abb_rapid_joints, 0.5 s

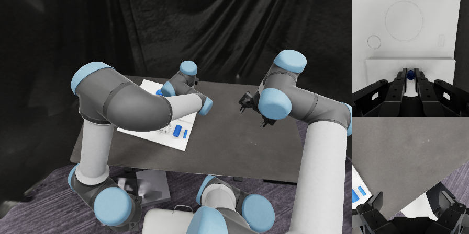R joints -205 -116 116 -89 -90 17, 330 -253 307, -2 1 -100, -66 -75 1, 85. L joints -216 -62 103 -131 -90 -21, 559 3 46, 0 0 -100, -26 -96 0, 12. Camera -87 49 963, 52 0 -85, 4 -100 3
T_ROB_R: MoveAbsJ [-204.8,-115.7,116.0,-89.0,-89.8,16.7], vmax, fine, tool0;
T_ROB_R: g_MoveTo 84.9;
T_ROB_L: MoveAbsJ [-216.3,-61.7,102.8,-130.8,-90.1,-21.2], vmax, fine, tool0;
T_ROB_L: g_MoveTo 11.6;

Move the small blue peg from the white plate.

T_ROB_L: MoveAbsJ [-216.2,-63.7,101.5,-128.1,-90.3,-21.1], vmax, fine, tool0;
T_ROB_L: g_MoveTo 0.0;
